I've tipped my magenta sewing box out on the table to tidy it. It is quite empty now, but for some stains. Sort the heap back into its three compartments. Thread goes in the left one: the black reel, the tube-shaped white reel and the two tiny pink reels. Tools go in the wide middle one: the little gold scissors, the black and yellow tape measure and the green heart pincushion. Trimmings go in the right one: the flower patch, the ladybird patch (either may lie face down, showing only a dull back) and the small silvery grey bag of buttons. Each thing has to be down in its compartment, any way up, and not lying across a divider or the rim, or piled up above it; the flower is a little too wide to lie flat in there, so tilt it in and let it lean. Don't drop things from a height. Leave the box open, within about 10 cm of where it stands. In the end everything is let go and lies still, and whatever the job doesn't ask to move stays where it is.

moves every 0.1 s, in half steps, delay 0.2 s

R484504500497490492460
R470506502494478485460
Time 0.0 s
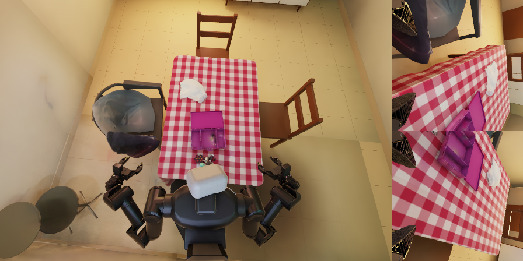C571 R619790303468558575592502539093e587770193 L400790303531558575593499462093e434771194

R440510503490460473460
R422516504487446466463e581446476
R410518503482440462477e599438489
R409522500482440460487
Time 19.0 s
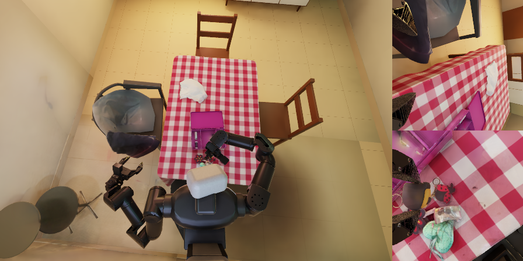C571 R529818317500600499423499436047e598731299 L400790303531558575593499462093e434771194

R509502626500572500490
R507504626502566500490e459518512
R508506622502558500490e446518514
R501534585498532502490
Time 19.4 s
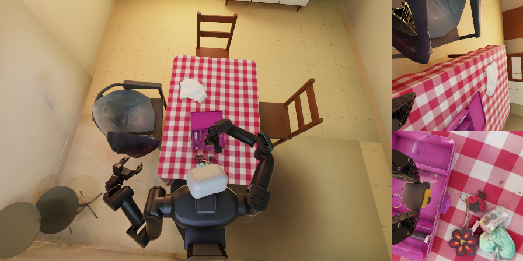C571 R532818343501600500402501481047e593730301 L400790303531558575593499462093e434771194

R500556557500510502490
R502572526
R503576506
R499564496
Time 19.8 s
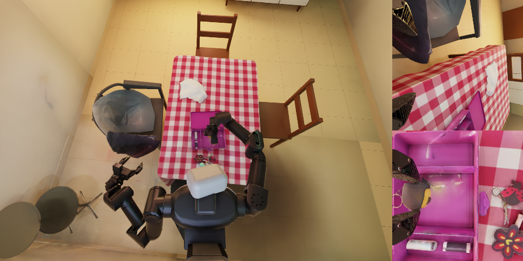C571 R533827356499600501400499496047e583734303 L400790303531558575593499462093e434771194

R500550498
R500526502
R500508500
hold
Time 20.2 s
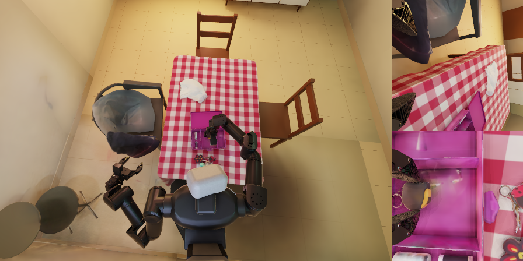C571 R533838356500600500400500496047e578737303 L400790303531558575593499462093e434771194

hold
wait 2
R498500502500500500514
R498500502500500500507
R498462502500500500505
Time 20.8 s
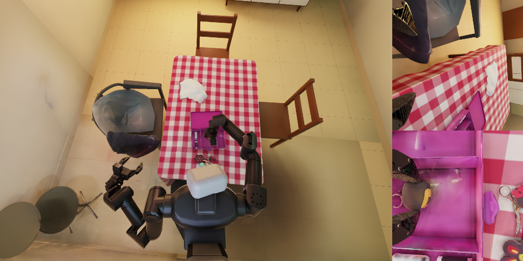C571 R533838356500600500400500496048e578737303 L400790303531558575593499462093e434771194

R500428502
R494410477502482502500
R489412443502464502500
R481448404500444502500
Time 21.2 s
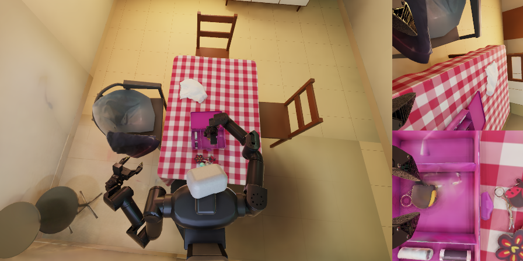C571 R533826354501600500400501491054e583734303 L400790303531558575593499462093e434771194

R477478386500432502500
R479498372500428500500e526524482
R480502369500428500500e517532481
R476506368498430500500
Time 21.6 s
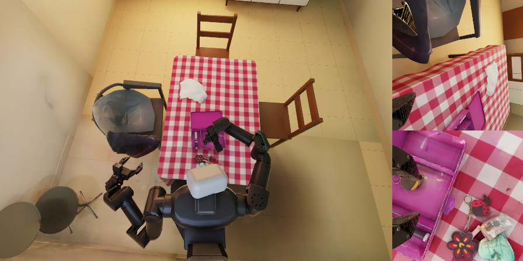C571 R529819332500600501415501448054e592733301 L400790303531558575593499462093e434771194

R477506372498430500500
R482508392498440500500
R485508411498452500500
R493506453500474500500
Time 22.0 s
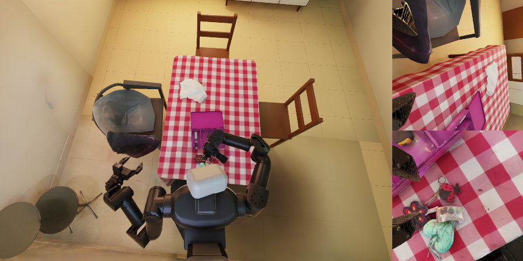C571 R525820307500600500449500414054e593737299 L400790303531558575593499462093e434771194

R497504482500492500500
hold
hold
hold
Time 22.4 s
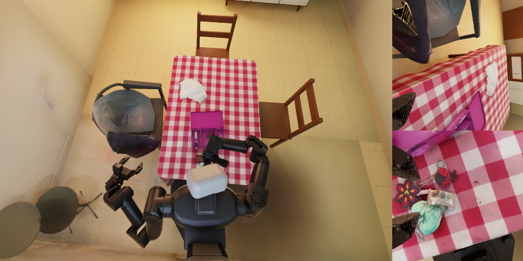C571 R524820301500600500459500409054e592739298 L400790303531558575593499462093e434771194

R525520488500504500488
R547536475500508500488
R542554471498508500491
R525562480498506500500
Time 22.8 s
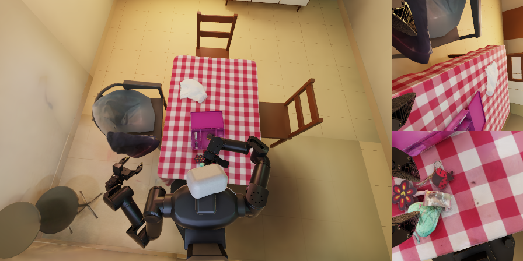C571 R530826299500600501456501410044e596742295 L400790303531558575593499462093e434771194

R510554486e506518485
R503542493e500504498
R502520502
R500504502
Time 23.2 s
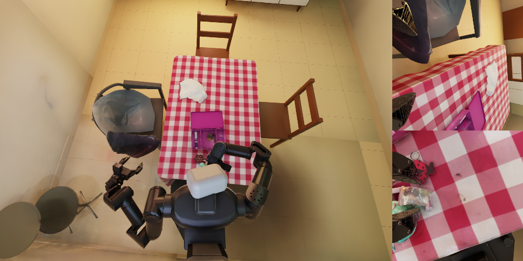C571 R532835296500600500454500411043e599746291 L400790303531558575593499462093e434771194

hold
hold
R498500500500500500468
R498500500500500500468
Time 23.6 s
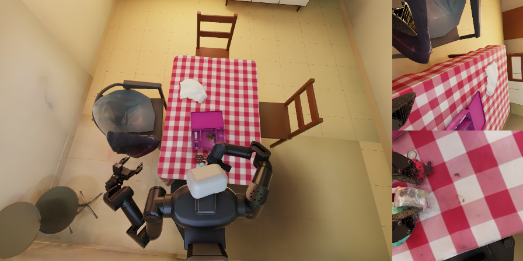C571 R532836296500600500454500411043e599746291 L400790303531558575593499462093e434771194

R500500502500500500476
R500500500500500500483e501484510
R500470502500500500483e507466517
R503440504500498500483
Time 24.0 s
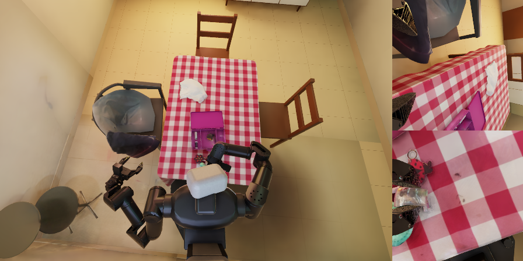C571 R532836296500600500454500411028e599744292 L400790303531558575593499462093e434771194

R501420518
R502416528
R502448524
R502484512
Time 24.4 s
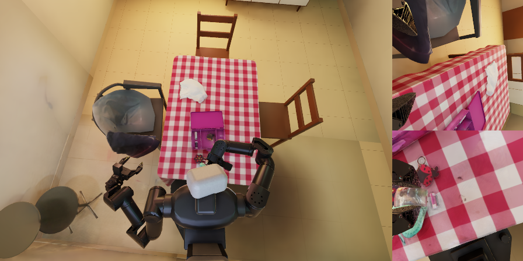C571 R532821298500600499454499411028e600737296 L400790303531558575593499462093e434771194

hold
hold
R515494518500522500490
R528488538500542500490
R542484564500560500490
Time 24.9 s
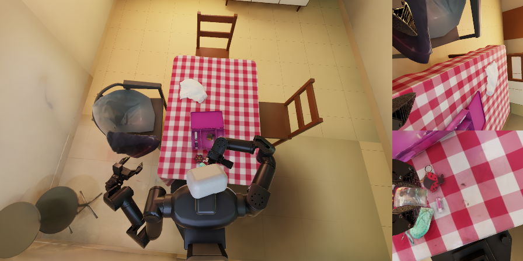C571 R532819300499600500449499414028e602733296 L400790303531558575593499462093e434771194

R548480578500570500490
R556484587502574498490
R554490587502574500490
R556500589500574500490
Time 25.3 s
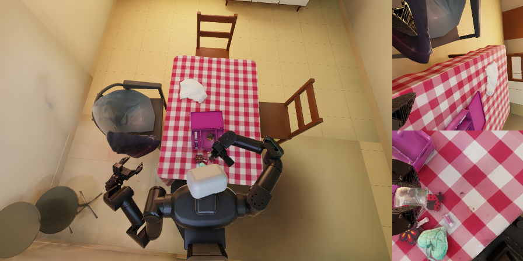C571 R542816315500600500415500447028e610730292 L400790303531558575593499462093e434771194

R558504588500572500490e521514477
R552524579500550500490e504522489
R542540566500528502490
R524560537500512500490
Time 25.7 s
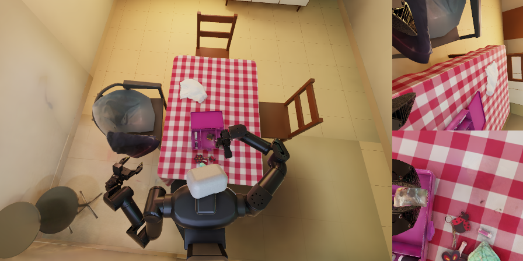C571 R553817333500600500400500491028e614731289 L400790303531558575593499462093e434771194

R508572513
R497566496
R499552496
R498528498
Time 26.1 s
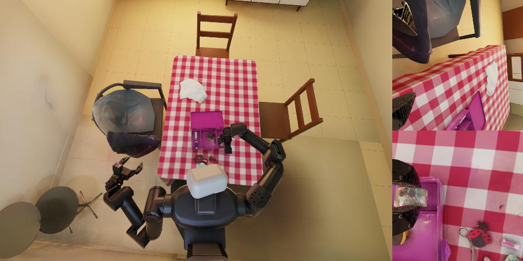C571 R556830338500600500400500496028e612735289 L400790303531558575593499462093e434771194

R500510498
hold
hold
R498500500500500500514
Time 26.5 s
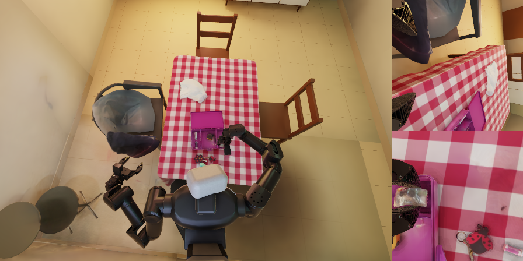C571 R556833337500600500400500496028e611736289 L400790303531558575593499462093e434771194

R498500500500500500505
R498464498
R496428499500498500500
R461426471502476502500
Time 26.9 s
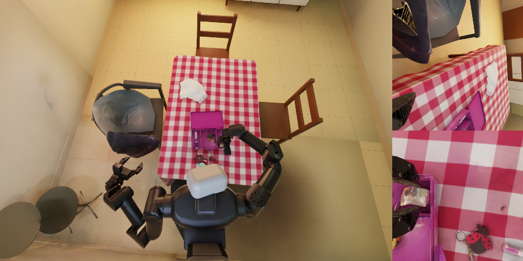C571 R556831336500600499400500496034e611736289 L400790303531558575593499462093e434771194

R430444440502454502500
R408470413500442502500
R403486407500440502500e460526518
R403500403500438500500e446536520
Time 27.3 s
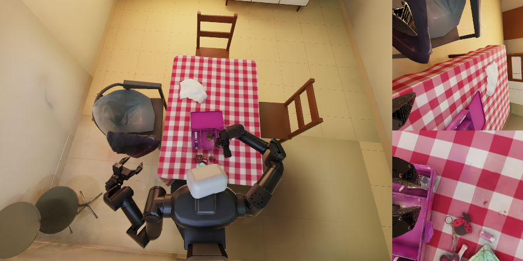C571 R544819326500600500405500469033e609734291 L400790303531558575593499462093e434771194

R398508402500438502500
R400514402500438500500
R402522401498438500500
R421522419498450500500
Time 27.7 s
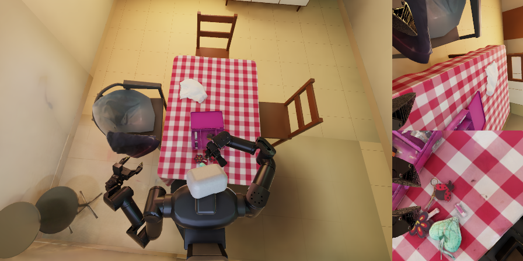C571 R524820307500600501428500431033e598739296 L400790303531558575593499462093e434771194

R440518436500462500500
R471512468500480500500
R490506489500494500500
R502502502
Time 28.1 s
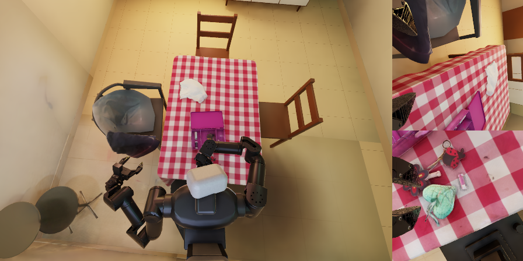C571 R511823294499600500450499413033e585743299 L400790303531558575593499462093e434771194

hold
hold
hold
R511510490500504500540
R520520483500508498540
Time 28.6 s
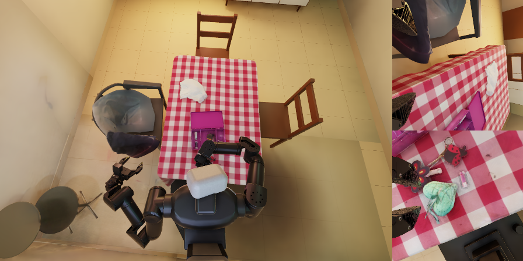C571 R511824294499600500450500414033e585744298 L400790303531558575593499462093e434771194

R525526478498508498540
R525526478498508500526
R521534481500508500514
R518542483500506500506
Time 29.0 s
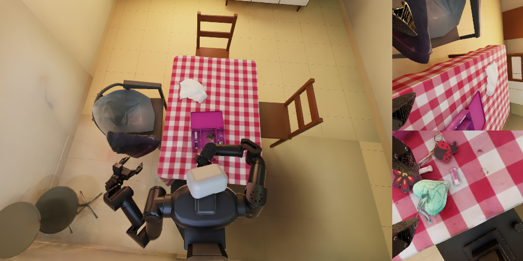C571 R516828291500600500445500417080e588747296 L400790303531558575593499462093e434771194

R510544486
R505546493
R502534498
R499524496
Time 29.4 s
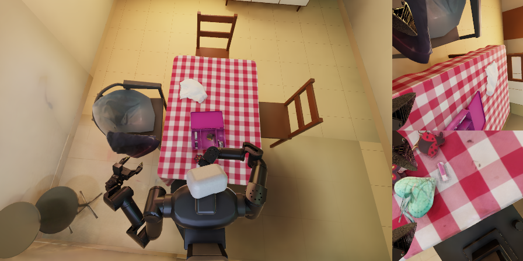C571 R518837289500600500443500418086e591751292 L400790303531558575593499462093e434771194

R498512498
R500504498
hold
hold
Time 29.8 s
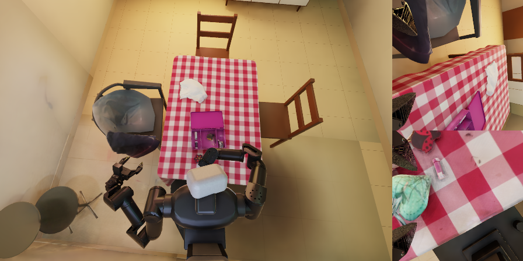C571 R518840289500600500442500418086e590752291 L400790303531558575593499462093e434771194

R500500500500500500468
R500500500500500500468
R500498500500500500474
R500500500500500500488
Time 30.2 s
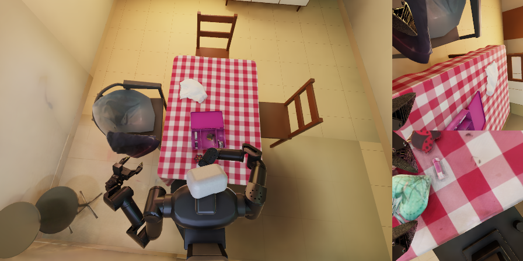C571 R518840289500600500443500418067e590752291 L400790303531558575593499462093e434771194

R498470502500500500488
R498438502500502500488
R499416518
R501412530
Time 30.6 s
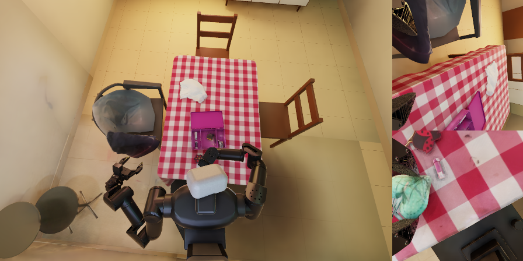C571 R518834288500600499442500418067e591750293 L400790303531558575593499462093e434771194

R498446527
R498482514
hold
hold
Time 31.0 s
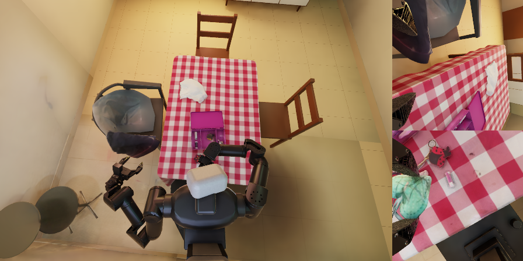C571 R518823291500600500442500419067e593744296 L400790303531558575593499462093e434771194

hold
R508490529500520500490
R517482556500538500490
R526478591500556500490
R528478605500568500490
R532484619502572500490
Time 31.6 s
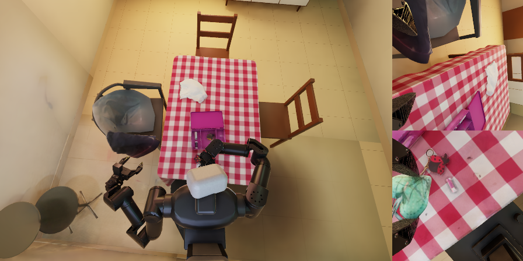C571 R521820301500600499424499435067e596742295 L400790303531558575593499462093e434771194

R532492619502570500490
R534502620500566500490
R534506620500560500490
R523532588502534500490
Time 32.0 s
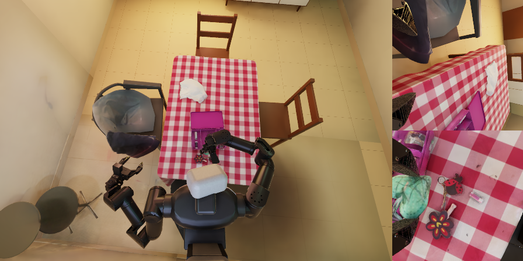C571 R527819325500600499402500480067e600740295 L400790303531558575593499462093e434771194

R510554551500508502490
R504574516
R505578503
R501566494
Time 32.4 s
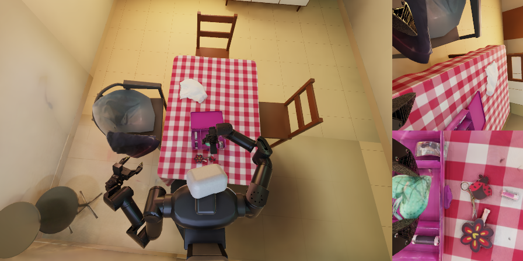C571 R530828339499600500400499495067e596741296 L400790303531558575593499462093e434771194

R501550494
R499526496
R499510496e495514495
Re497510494
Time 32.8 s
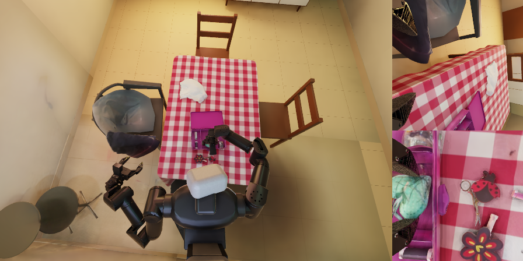C571 R531838338499600500400499495067e593744295 L400790303531558575593499462093e434771194

R498502498
hold
hold
R498500498500500500514
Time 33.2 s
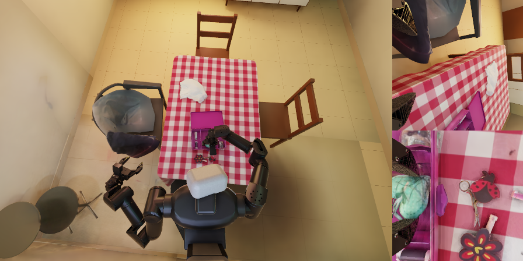C571 R531838338499600500400499495067e593746295 L400790303531558575593499462093e434771194

R500500500500500500507
R498470500
R498438500
R498416484502484500500
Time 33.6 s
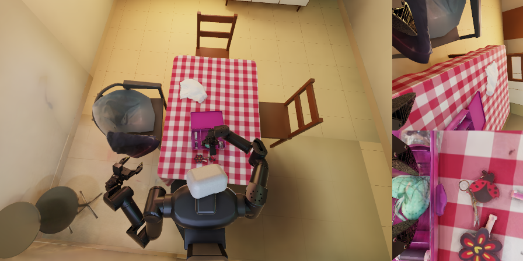C571 R531837337500600499400500495074e594745295 L400790303531558575593499462093e434771194

R497412466502468500500
R493444442502450502500
R494476432502440502500
R496498420500436498500
